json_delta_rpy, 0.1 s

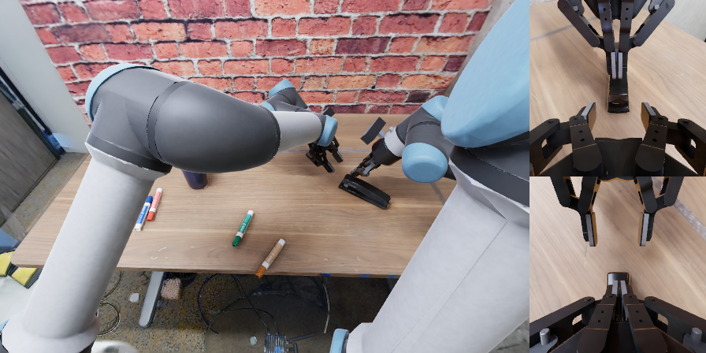R 579 -249 83, 25 35 -90, 81 -59 -1, 1. L 622 -188 78, -45 -62 -64, -81 59 0, 52. Camera 39 24 639, 68 2 -73, 2 -100 -1

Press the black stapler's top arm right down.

{"right": {"position": {"x": 0.0, "y": 0.0, "z": -0.5}, "grip": 0.00}}
